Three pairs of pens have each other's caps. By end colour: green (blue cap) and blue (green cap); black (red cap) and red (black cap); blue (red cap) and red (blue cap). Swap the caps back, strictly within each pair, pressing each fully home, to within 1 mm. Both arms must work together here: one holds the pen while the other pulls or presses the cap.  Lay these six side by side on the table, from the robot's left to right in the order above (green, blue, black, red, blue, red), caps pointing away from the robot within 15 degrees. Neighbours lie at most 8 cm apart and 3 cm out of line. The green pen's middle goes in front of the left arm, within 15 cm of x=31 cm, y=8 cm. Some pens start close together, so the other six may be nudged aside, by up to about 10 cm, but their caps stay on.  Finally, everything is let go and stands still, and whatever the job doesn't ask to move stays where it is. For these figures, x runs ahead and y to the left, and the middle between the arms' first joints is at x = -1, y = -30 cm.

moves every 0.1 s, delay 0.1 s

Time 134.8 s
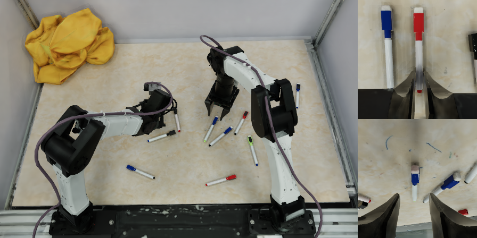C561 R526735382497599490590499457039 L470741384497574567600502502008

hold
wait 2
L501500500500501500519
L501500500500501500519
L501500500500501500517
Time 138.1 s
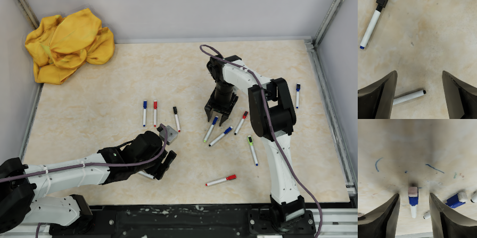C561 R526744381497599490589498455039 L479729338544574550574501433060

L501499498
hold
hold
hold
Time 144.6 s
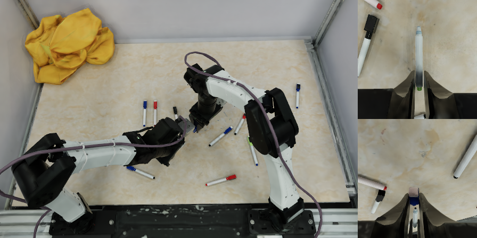C561 R509734369498600498573500431011 L487735346539582542570502429008

R489506515497499502490 L505497489503498496493
R485512516494499503490 L512497485506497492493
R486519511491498504490 L516498483509495488493
R491522502492498503490 L513505488508494489493
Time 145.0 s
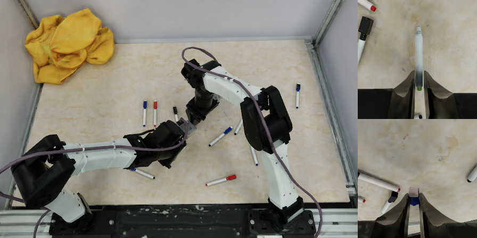C561 R506735374496600498573502431011 L490735343542580543569502428008

R495522498494499502490 L509510496507493490493
R497517497496499501490 L503512502505493493493
R498516498 L498517501503494497493
R499515498 L494519497500496500493
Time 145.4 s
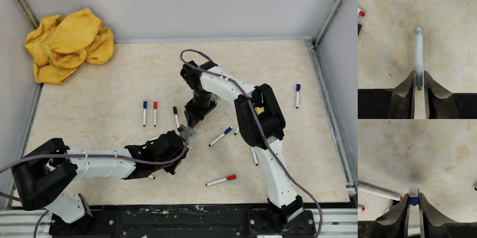C561 R505740375496600494573499432011 L494736341548573549571500430008

R499513498 L492517495499497502493
R499511497 L492513495499497502493
R499510497 L492510495500497502493
R500510497 L492510495500497502493
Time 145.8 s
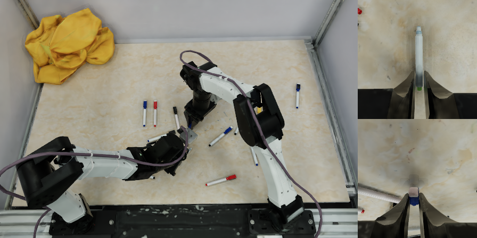C561 R504741375495600494574499432011 L494739341547573549572500430008

R500509497 L492510495500497502493
R501507497 L492510495499497502493
R500503499 L491510495499497502493
L492509496
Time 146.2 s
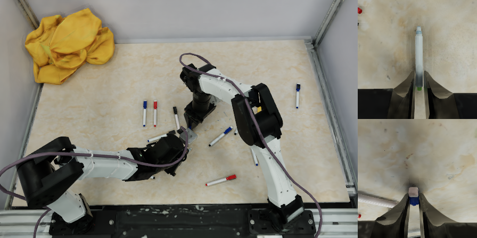C561 R504743374496600491574497433011 L494739341547573550572500431008

L495506497
L498502500
hold
hold
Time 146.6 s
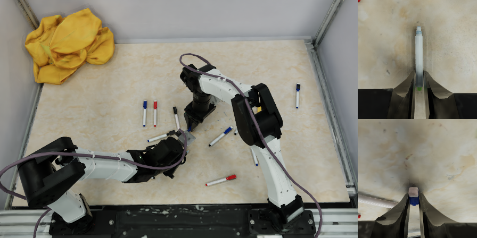C561 R504744374495600491574497433011 L492741340545574550574501432008

hold
hold
R500499500501500500516 L500500500500501500519
R500499500501500500516 L500500500500501500519
R500499500501500500514 L500500500500501500517
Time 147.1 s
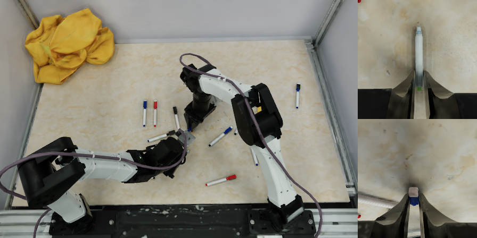C561 R504744374495600491574498433018 L492741340545574550574501433017

hold
hold
R500498499
R499497500
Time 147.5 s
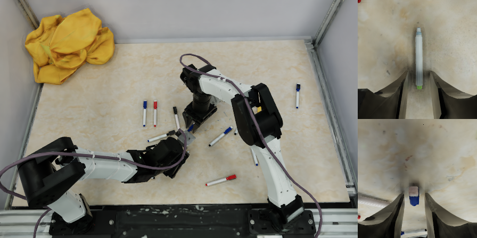C561 R504744374495600491574497433026 L492741340545574550574501433026

R499488500 L500491499
R499479500 L500482499
R499469501 L501472499
R498460502 L502463500
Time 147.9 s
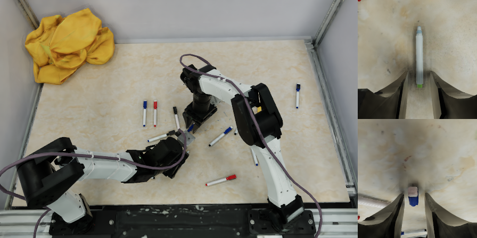C561 R505744374496599491574497433026 L491741340544575550574501432026

R512456500502493502500 L492465499500501499518
R528457495502485502500 L480471497500500499518
R553461488501474502506 L466481493500501500529
R570467483500466501506 L457489490499501502518
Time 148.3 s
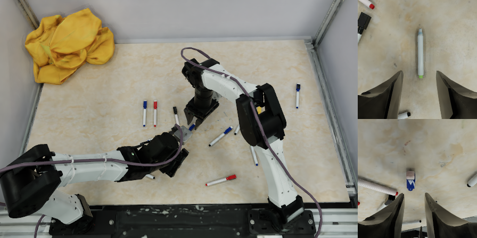C561 R508736374495600491578499438027 L489731340547572551574500433046

R580478479500460500507 L466499490498501504512
R581486478500455500500 L481502492497502504500
R579496478501452499505 L492504494497502504500
R578503482502451500500 L494506495497502504500
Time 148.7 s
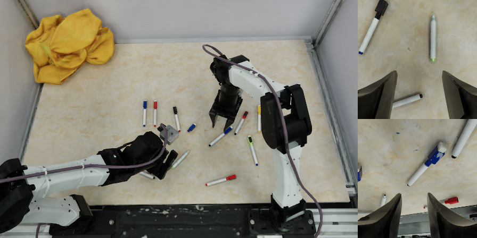C561 R531731368496599487594499465034 L481728338547571552574500433060

R569509488504455500500 L495504497498501503500
R560513494505460500500 L496503498498501503500
R538507502506471500500 L497503498
R520501507506481500500 L498502499
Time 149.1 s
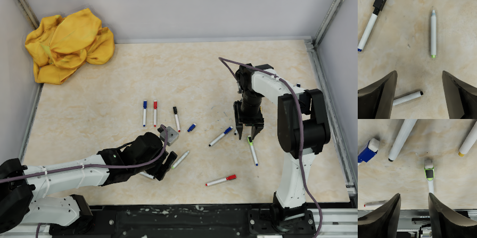C561 R552735360500599483600500501036 L480729337546573550574500432060

R507496510506489500500
R503494508505493500500
R503494506504496499500 L501498501
R502493505504497499500 L502497502
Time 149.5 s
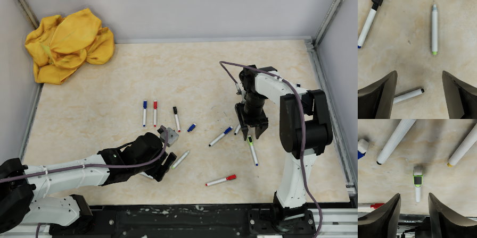C561 R555736362500599486599501513036 L479730337545575549573501432060

R502494504503499499500 L502497502
R501495503 L502497502
R500498501 L502497501
L502497501
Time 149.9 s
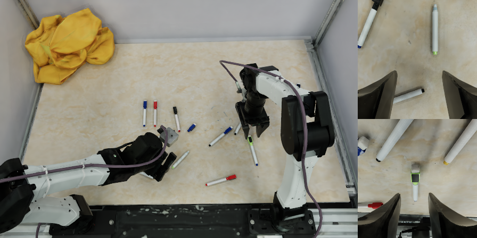C561 R555735362501599489599500515036 L479730337545575549573501432060

L502497501
L502497501
L502497501
L502497501
L502497501
L502498501
L501498501
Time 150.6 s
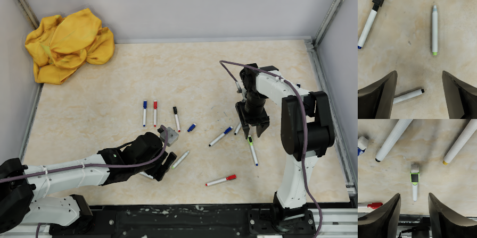C561 R555734362502599489599500515036 L479729337545574549573501432060

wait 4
R500507501
R500513501
R500521500
R500528498
R501530494
